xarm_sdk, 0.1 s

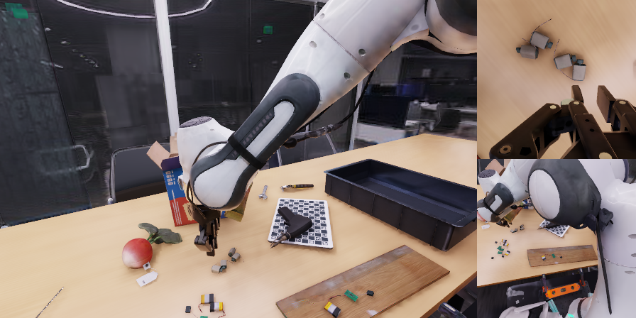R 584 301 86, 7 -9 -99, -74 66 -11, 24. Camera 106 480 506, 83 -46 -32, -49 -87 -2
arm.set_servo_cartesian([583.5, 300.9, 86.1, -173.6, -1.0, -131.6])
arm.set_gripper_position(226)

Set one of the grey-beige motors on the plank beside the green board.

arm.set_servo_cartesian([587.9, 302.6, 82.8, -174.1, -0.6, -131.4])
arm.set_gripper_position(251)
